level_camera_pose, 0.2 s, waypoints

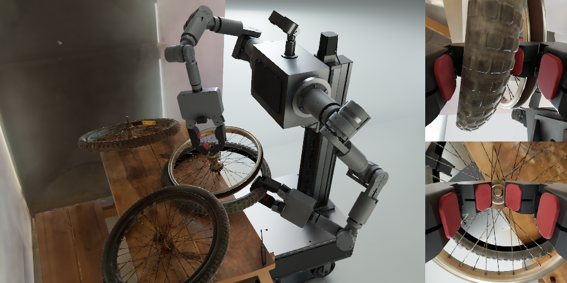R -4 1135 1578, 20 97 -16, -95 23 20, 3. L 160 1223 1479, -85 -23 48, 11 -96 -27, 1. Camera 1285, 0 56 83, 100 0 0
R499784645520597484405523520003 L540806620415477548511404473001

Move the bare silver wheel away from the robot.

R499784645520597485405522520000 L541806620415478548510404473000
